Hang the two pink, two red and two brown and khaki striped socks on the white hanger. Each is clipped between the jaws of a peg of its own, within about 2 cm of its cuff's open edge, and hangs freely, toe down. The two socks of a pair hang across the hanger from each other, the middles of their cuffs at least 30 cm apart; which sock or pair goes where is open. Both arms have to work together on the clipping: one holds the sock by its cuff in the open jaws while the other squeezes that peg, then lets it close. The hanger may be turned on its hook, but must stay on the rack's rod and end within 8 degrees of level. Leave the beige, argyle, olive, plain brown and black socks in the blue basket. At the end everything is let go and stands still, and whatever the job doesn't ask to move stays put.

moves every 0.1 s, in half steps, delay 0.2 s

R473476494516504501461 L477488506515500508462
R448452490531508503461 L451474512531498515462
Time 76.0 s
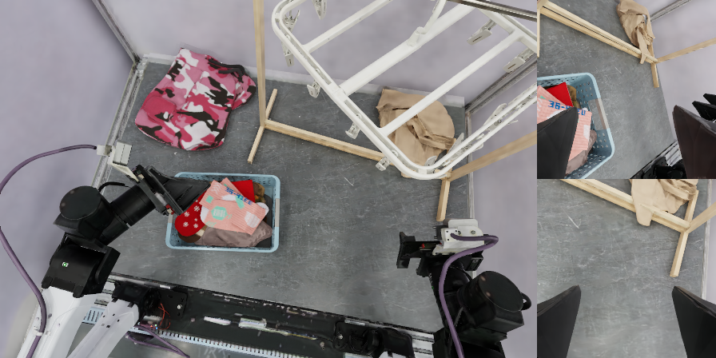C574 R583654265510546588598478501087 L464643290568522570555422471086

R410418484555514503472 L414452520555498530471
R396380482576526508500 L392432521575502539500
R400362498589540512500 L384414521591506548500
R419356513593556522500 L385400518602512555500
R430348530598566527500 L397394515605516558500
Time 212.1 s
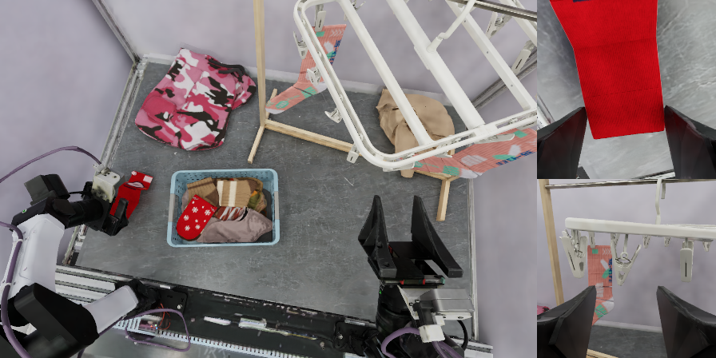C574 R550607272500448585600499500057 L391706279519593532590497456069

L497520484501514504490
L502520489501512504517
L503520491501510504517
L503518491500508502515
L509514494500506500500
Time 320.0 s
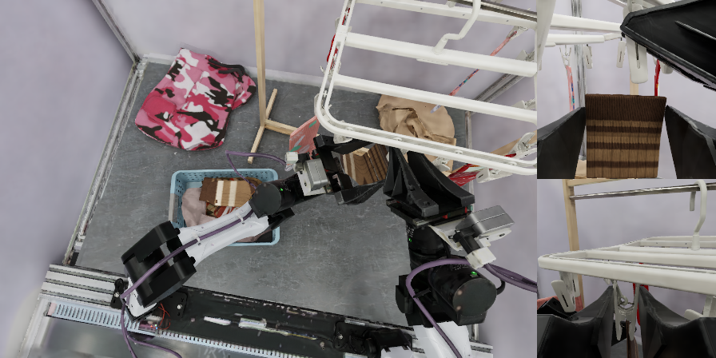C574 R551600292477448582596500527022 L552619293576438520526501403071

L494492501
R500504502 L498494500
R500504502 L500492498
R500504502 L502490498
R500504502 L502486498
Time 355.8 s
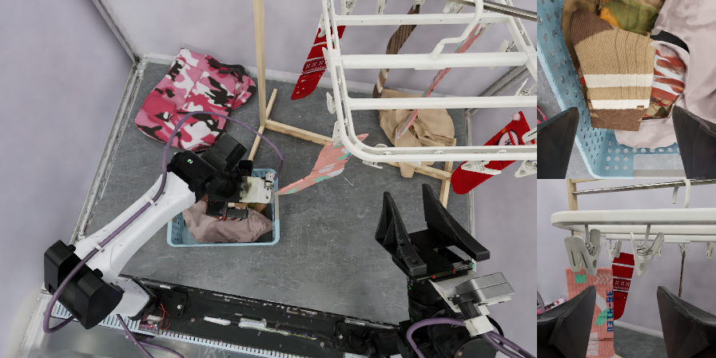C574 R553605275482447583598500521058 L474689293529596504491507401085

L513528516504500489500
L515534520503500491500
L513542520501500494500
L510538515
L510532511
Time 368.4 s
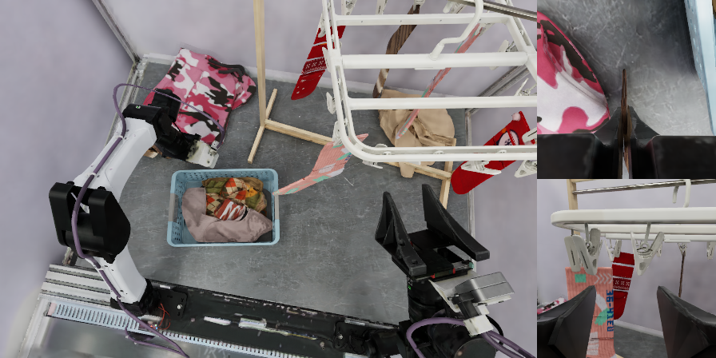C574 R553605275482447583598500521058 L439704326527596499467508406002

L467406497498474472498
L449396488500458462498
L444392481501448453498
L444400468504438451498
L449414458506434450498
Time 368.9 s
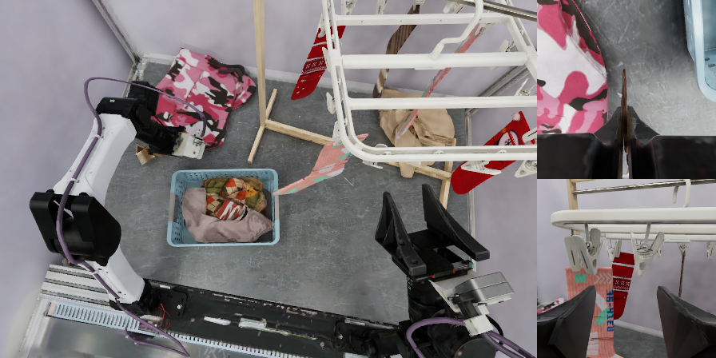C574 R553605275482447583598500521058 L433693326537593504480512403002

L455434448511430456498
L459440458522428460498
L458442466529426465498
L454440477533426468499
L449438484536424470499
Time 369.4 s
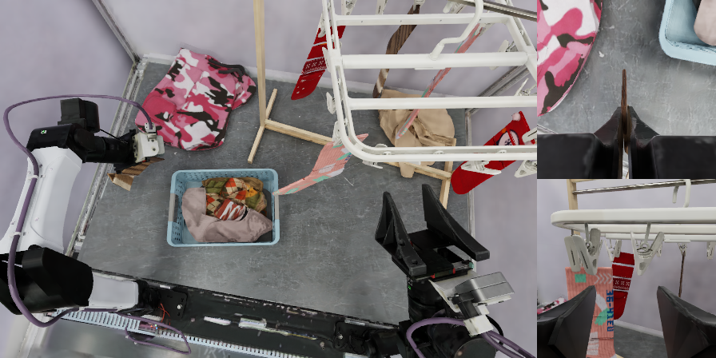C574 R553605275482447583598500521058 L420680314550582527523518404002

L445440487536424472499
L443442483536424472499
L439440484536426472499
L434440482536426472499
L432438481536426472499
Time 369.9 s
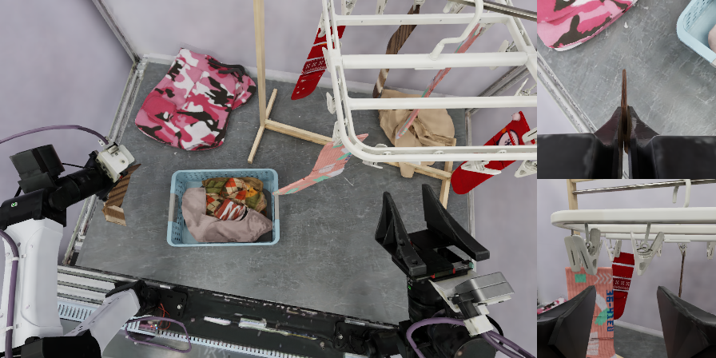C574 R553605275482447583598500521058 L410672303538568563566529430002

L439444484532434475499
L443450487527440479499
L456464501518458485499
L467478509511472490499
L474488516507484495499
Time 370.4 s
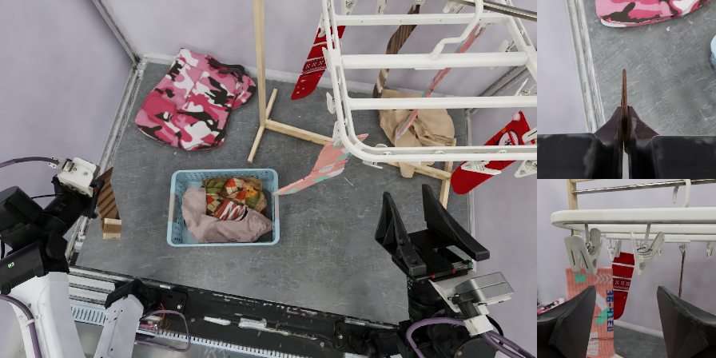C574 R553605275482447583598500521058 L401663295516551585590528466002

L478492516506488497499
L480492515506490499499
L480488513506492499499
L482490513504494501499
L487494510
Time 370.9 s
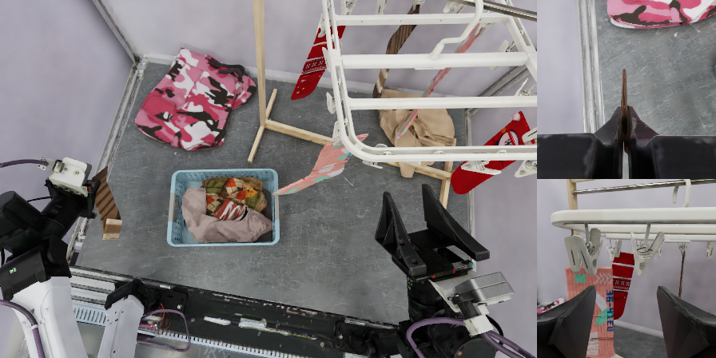C574 R553605275482447583598500521058 L399662296511548587593526474002

L493494507
L498492502
L500492502
L502492500
L500492500
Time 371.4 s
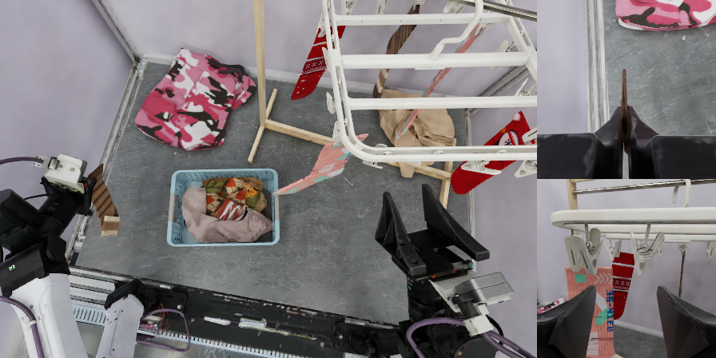C574 R553605275482447583598500521058 L397662297509547588594526476002

L500494500
L500494500
L502494500
L502494500
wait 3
L502502498
L502502498
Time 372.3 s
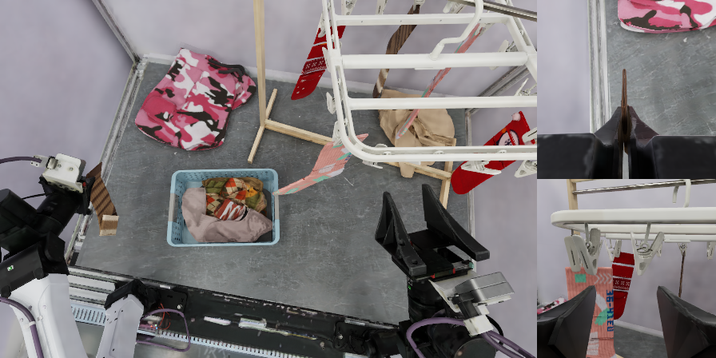C574 R553605275482447583598500521058 L397661297509547588594527477002

L502502498
L502502500
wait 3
L502500500501492506499
L502500500500484512499
L500500498501476518499
L496504499501470520499
L484512499499464520499
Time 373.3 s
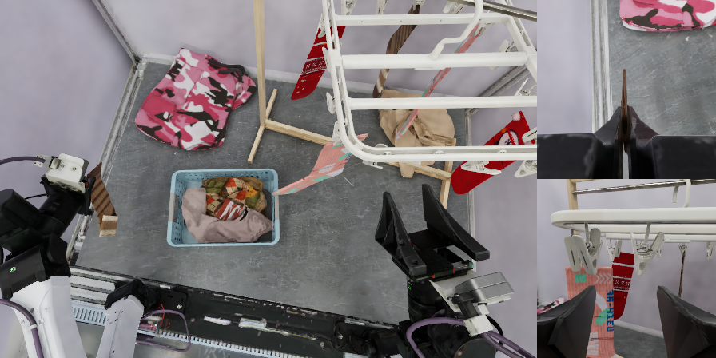C574 R553605275482447583598500521058 L398660297506547588593530478001

L477518498499462518499
L475516498499460518499
L475512498501460520499
L477508498501460520499
L475506498503458522499
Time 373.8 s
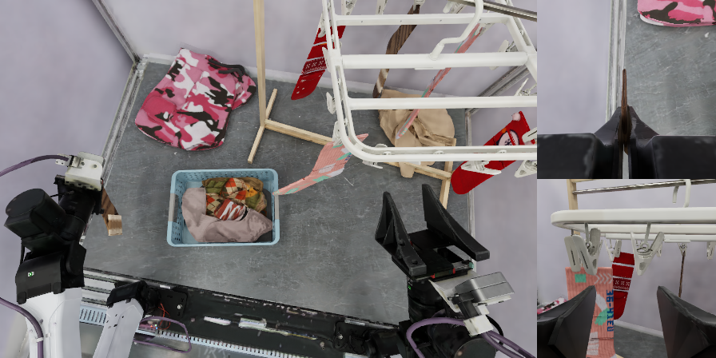C574 R553605275482447583598500521058 L400660297489547588590542489001

L473506496503456522499
L473508496505456521499
L473508496505456521499
L473508494505456521499
L475506494506456523499
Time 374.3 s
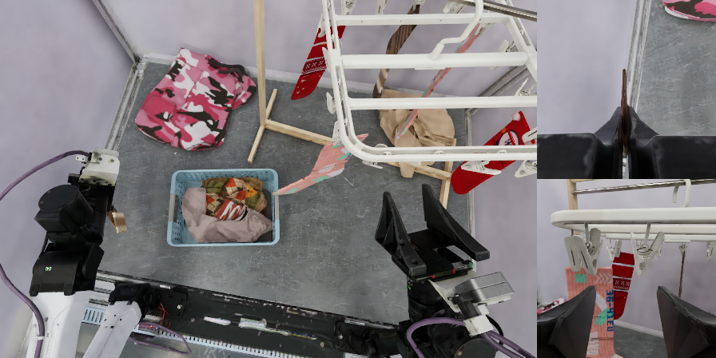C574 R553605275482447583598500521058 L400659297470544585584554502001

L477506494506456523499
L478506491505462517499
L478508491506470511499
L480534499497476509499
L486560512487480510499
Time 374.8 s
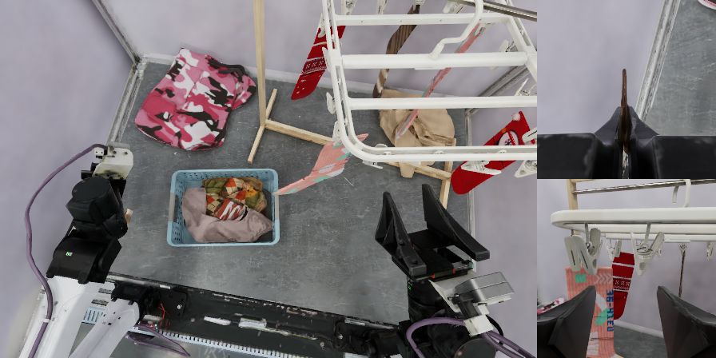C574 R553605275482447583598500521058 L399659297452539578575564514001

L494592525475482510499
L497608531471482511499
L499610531471484511499
L499600529476484512499
L499590531480484511499
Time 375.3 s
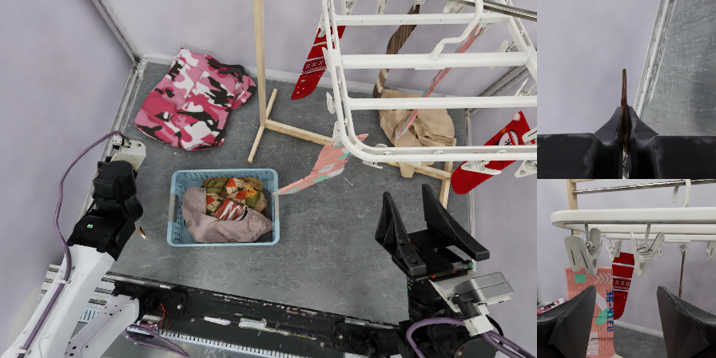C574 R553605275482447583598500521058 L398671302444547568570571509001

L499586533480486511499
L502576536482488511498
L502568540483490511498
L501568542486490512498
L498576541484490513498
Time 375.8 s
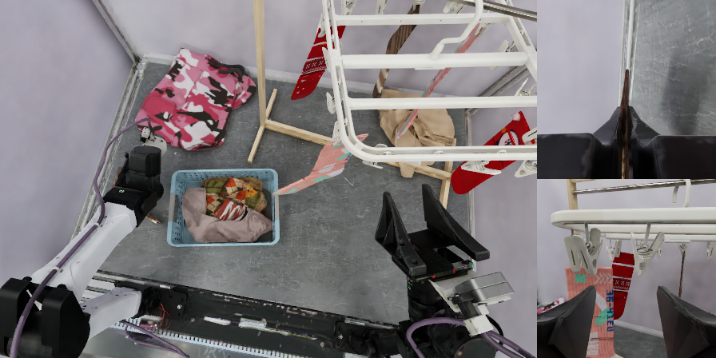C574 R553605275482447583598500521058 L400690308439557555566575495002

L497574535483490511498
L497558533485490510498
L498528541496490511498
L497518543496492511498
L496522535492492511498
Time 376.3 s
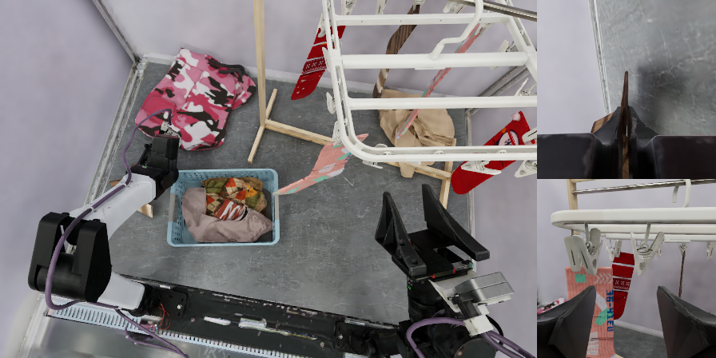C574 R553605275482447583598500521058 L402703318437562547563576484002

L494526527490492512498
L491518509490492512498
L487510494494492511498
L488508486495492509525
L489506483495494507525
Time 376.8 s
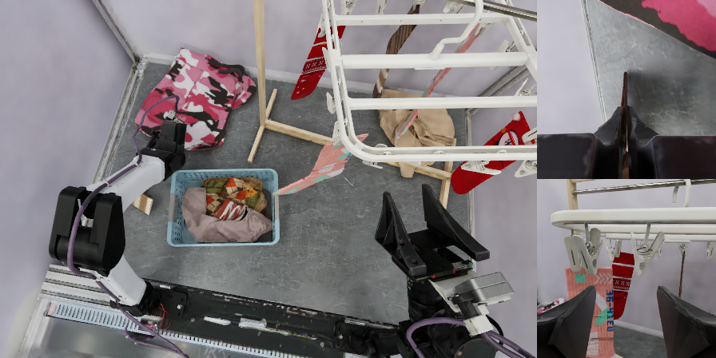C574 R553605275482447583598500521058 L403707327436562545562577483002

L489506483495494507521
L489506483497494507500
L490506485497494507500
L492504489499494506500
L494504491499496504500
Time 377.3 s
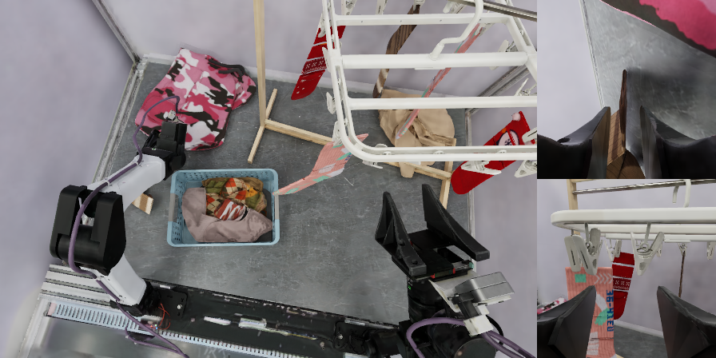C574 R553605275482447583598500521058 L403707327435562544561577482026

L509490491
L523478490
L535466488500500500514
L544452495502502500514
L536430500505502495540
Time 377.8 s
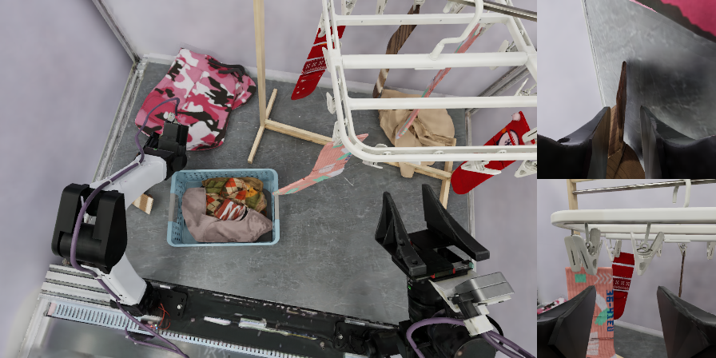C574 R553605275482447583598500521058 L402708324432561540560578482027

L524412500507500493540
L506412499507502470539
L496420499508506448516
L491452495507510430506
L485478496504512422500
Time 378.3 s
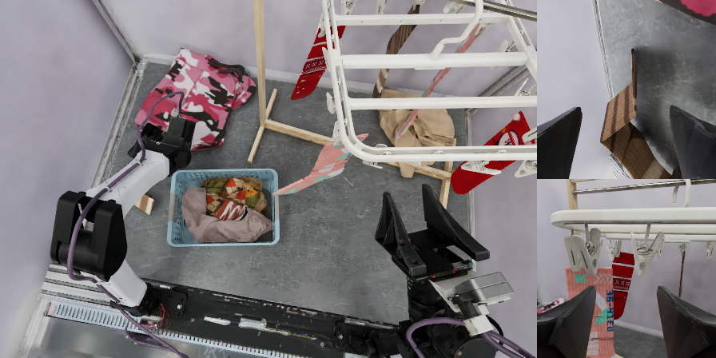C574 R553605275482447583598500521058 L407699323434564541562576482082

L498500498503518418500
L510514498501524419500
L518516497503526416500
L520510497505528418500
L522506497507528418500
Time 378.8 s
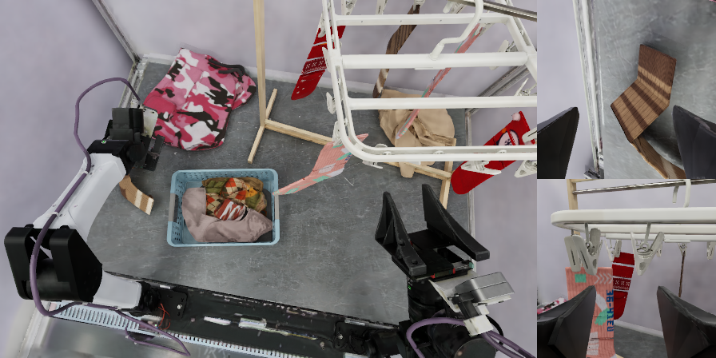C574 R553605275482447583598500521058 L399695322463583542588546487085

L524500498509528418500
L531490505510526438500
L538484512511526456500
L544482519512524474500
L542484520511522482500
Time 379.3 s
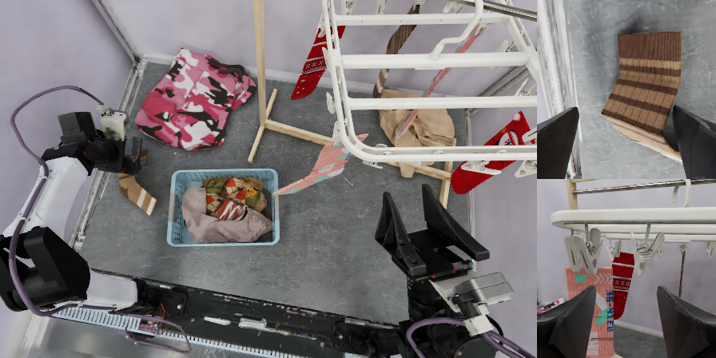C574 R553605275482447583598500521058 L395699319498590543599508486085

L531486517510518486500
L527486516510516488500
L523486515509514491500
L518488513507510493500
L512488510505506495500
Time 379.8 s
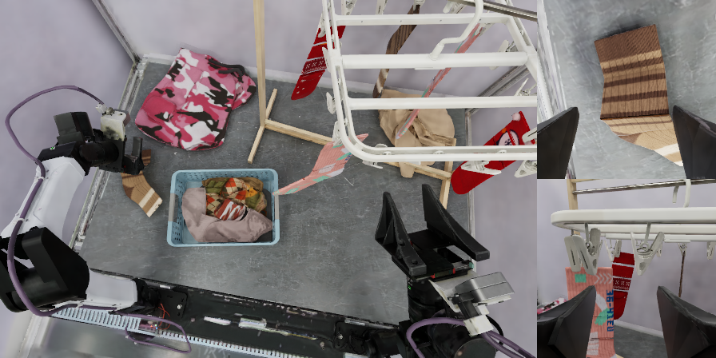C574 R553605275482447583598500521058 L398698319508589544598502480085

L507492507
L504498501
hold
hold
hold
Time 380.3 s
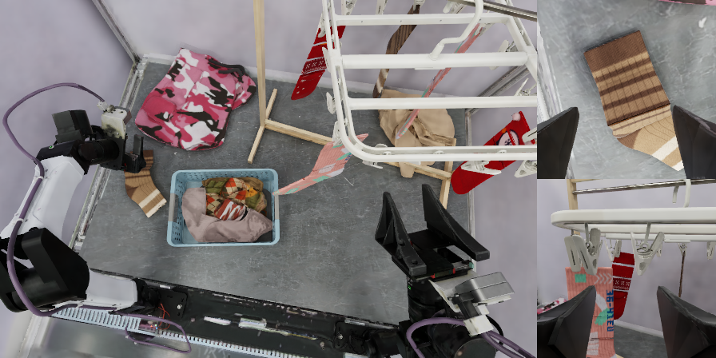C574 R553605275482447583598500521058 L400697321512588546597499476085

hold
R511486508500498500500 L498516511494486501500
R523472517500496500500 L498532523486472502500
R527458528500494500500 L495546533480460503500
R524448535500492500500 L490558536476452504500
R500456538500488500500 L485560531474446504500
R489466542500490500500 L482558527473442506500
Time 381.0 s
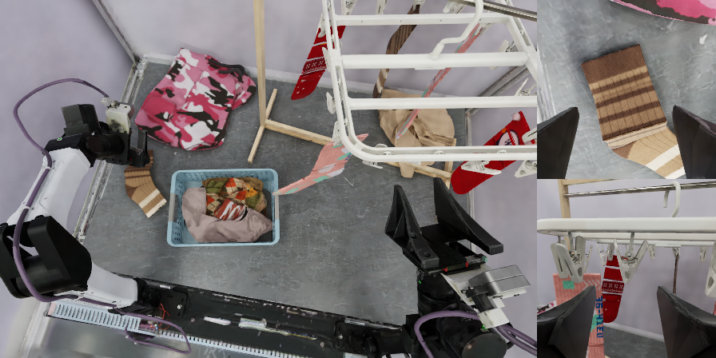C574 R557602278483447583598500520058 L401700325509590543599498483085

R483474543500492500500 L482540515479454505500
R484470541 L486526500485468506500
R487468522 L488524486489480506500
R489470506506498501500 L488530488493486505500
R492468489508498501500 L488540490495490505500
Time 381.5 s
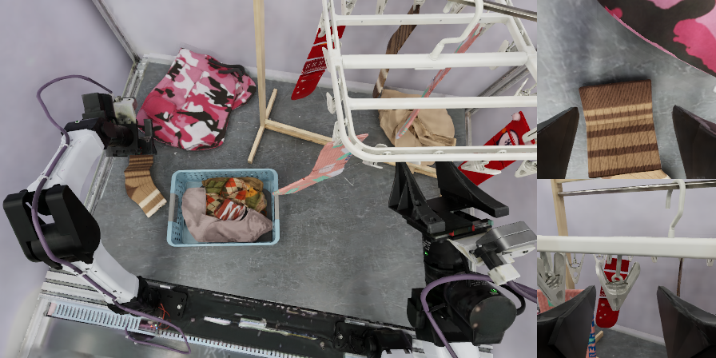C574 R557600288480451585597500523058 L401708331501594535600497505085

R496468488508498501500 L490552489495492505500
R498470490508500501500 L490550487495492505500
R498470490508500501500 L490540487495492505500
R498476490506500501500 L490528489495492505500
R499486494 L491522491495492505500
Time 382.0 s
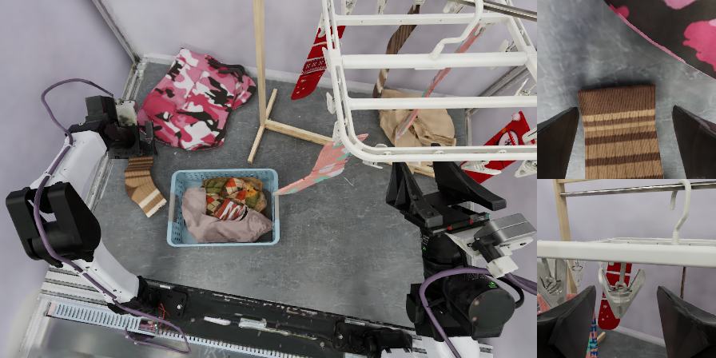C574 R556599289479450584597500524058 L401712331500594534600498507085

R499494496 L490522489495494505500
L490522489495494505500
L492520489494494503500
L494516491496496503500
R502502502 L497510494
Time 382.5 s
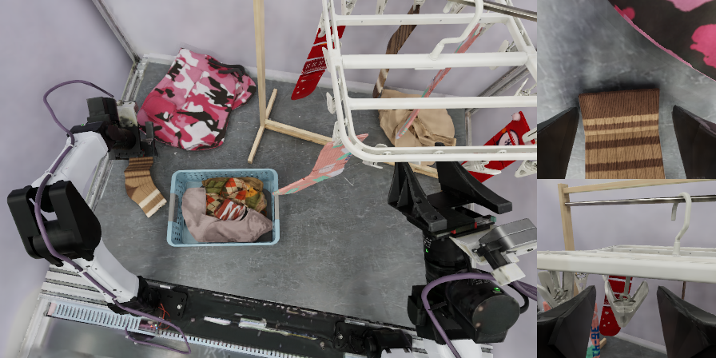C574 R556596288479448583597500525058 L400713331498594534600499509085

L497508492
L499508492
L499508492
L499508492
L499508492
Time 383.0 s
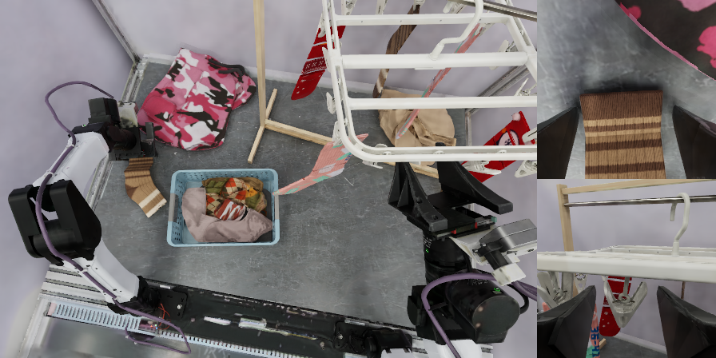C574 R556596288479448583597500524058 L400714331497594533600500510085

L499508492
L499508492
L499508492
L499508492
R500500500500492500500 L496508490496496499500
R498498500500484500500 L492508489496492499500
R498496498500478498500 L492508489496492499500
R496494499500474498500 L492508489496494499500
R493494497500470498500 L496508488496496499474
R489494498500468500500 L496508488496498499474
R489496498500474500500 L498508488496498499480
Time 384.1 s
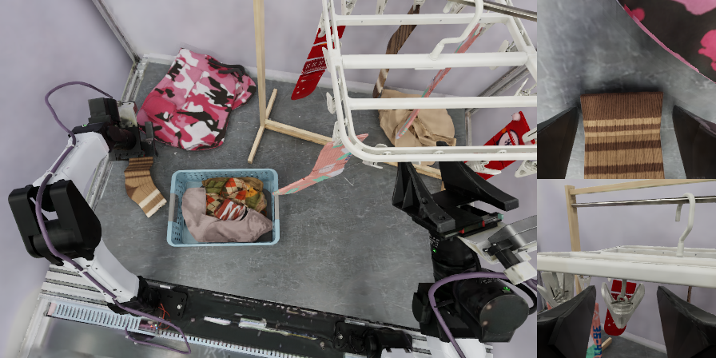C574 R556596288474449582595500531058 L400714331496594534599500512082

R489498496502480500500 L498508488496500499490
R493498497502488500490 L498478488496500499490
R502498500502492500490 L496448488496500499490
R511502504500496498480 L498404488505504493490
R515504508500498498487 L499362494517510489490
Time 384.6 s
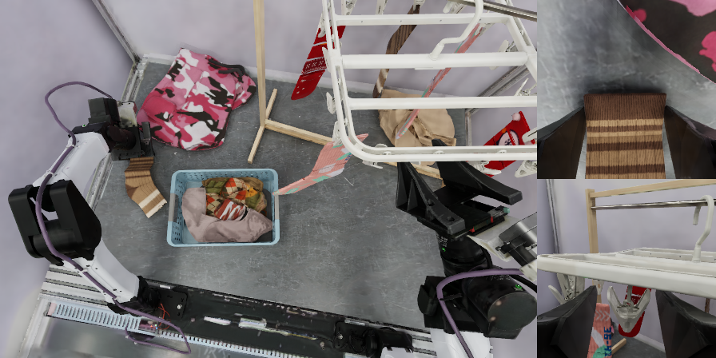C574 R555594287465448578591501542052 L400714331496594534599500513069

R515502508500498498483 L503308506543520479490
R513502508500498500491 L504266514564530469490
R511502506500498500473 L508246515579538463490
R507502503500496500478 L518248513582544458490
R504502501500496498484 L530256511582550458490
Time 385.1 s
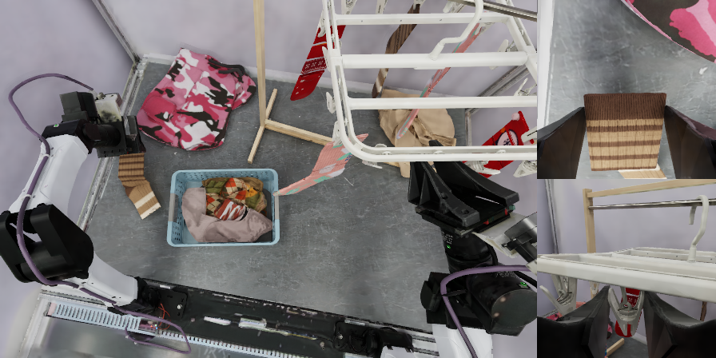C574 R557595288465448578591501542027 L399693329505589545599490508069

R504500499500498498490 L536258508582554458490
R502500500500498498490 L541254504582556458490
R502500500500498498490 L544246497586556458490
L560246482587556462490
L575246466589556463490
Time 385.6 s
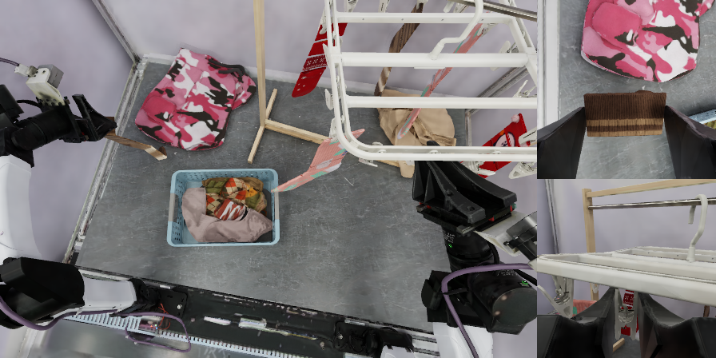C574 R557595289464448578591501542019 L398657332534558574593470481069

L619290434577550475490
L653332405567544487490
L679392380550536498490
L689420378541530505490
L678440386538522508490
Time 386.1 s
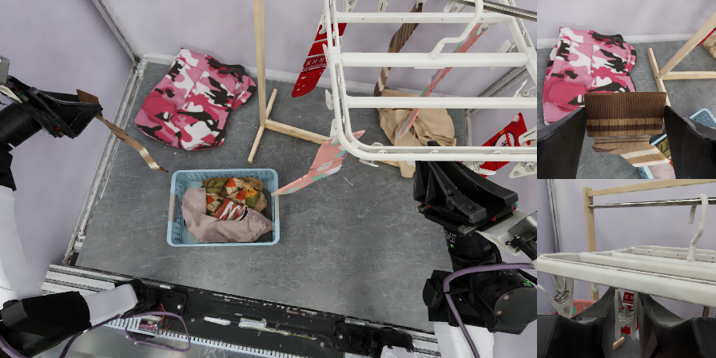C574 R557595289463449578590500543019 L413628326558519579580468450069

L659456395532512509490
L648468401528506508490
L643472406526502508490
L638474411526498508490
L632476416526492508490
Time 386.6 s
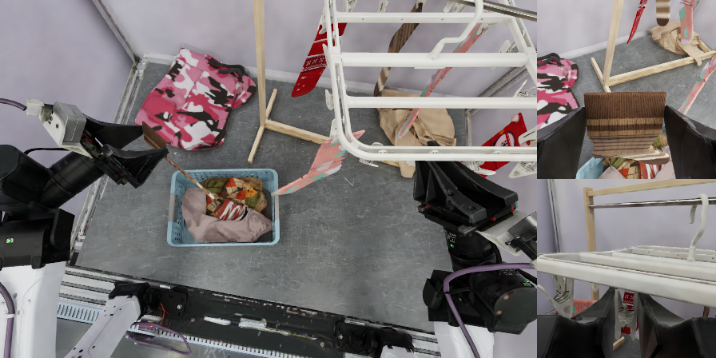C574 R557595289463449578590500543018 L451622302572509569569481430069

L625478423525488506490
L621478432527482504490
L616476453534476497490
L617470469539472488490
L614464492543468475490
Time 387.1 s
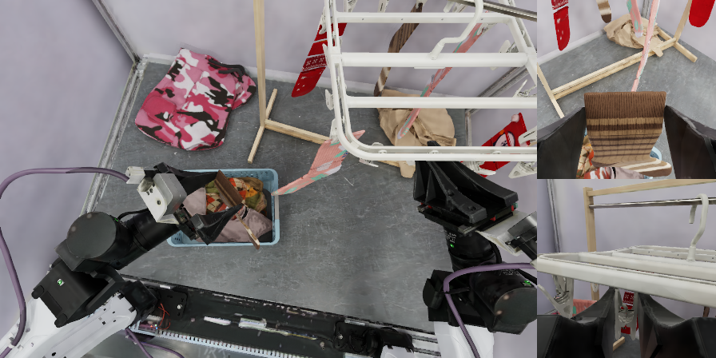C574 R557595289463449578590500543018 L486623278581508558559491420069

L616452502545468462490
L617438508549468450490
L618418505551472439490
L620410501552476433490
L617406495552480431490
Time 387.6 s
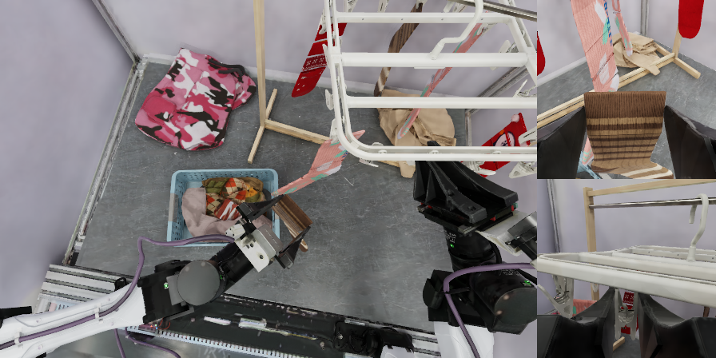C574 R557595289463449578590500543018 L516632271577494564564504423069

L608388507547490430490
L598368519545502428490
L568362546532520436490
L553370562524538450490
L539388577519546465490
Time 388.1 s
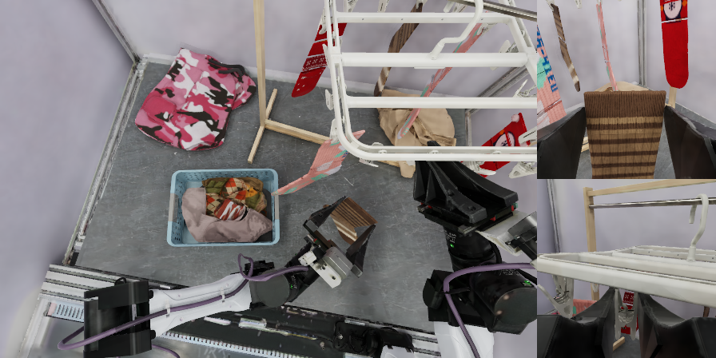C574 R557595289463449578590500543018 L545635273568464564569505428069

L544402574514554473490
L556426544510554484490
L562448522507550495490
L546464499506538499490
L528466487506526499490
